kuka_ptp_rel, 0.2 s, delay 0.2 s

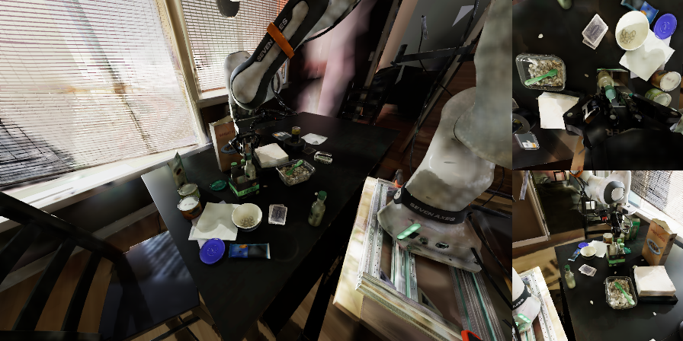R joints 8 16 1 -121 -1 135 36, 560 90 212, -4 -1 -100, 43 90 -2, 27. Camera 193 497 541, 50 -63 -59, -80 -60 -4

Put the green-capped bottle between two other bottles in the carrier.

PTP_REL {A1 0.16, A2 0.54, A3 -0.07, A4 -0.34, A5 -0.50, A6 1.03, A7 0.46}
GRIP(0.1)
